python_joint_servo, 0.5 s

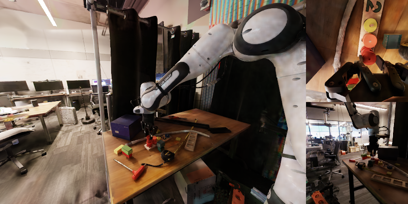R joints -1 17 10 -117 -3 134 -79, 588 92 79, 0 0 -100, -100 2 0, 36. Camera 135 471 457, 71 -66 -24, -69 -72 -3
arm.servo_j([-0.019, 0.293, 0.179, -2.042, -0.055, 2.334, -1.372])
arm.gripper.move(0.036)

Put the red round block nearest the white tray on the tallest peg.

arm.servo_j([-0.019, 0.303, 0.179, -2.042, -0.055, 2.341, -1.371])
arm.gripper.move(0.000)
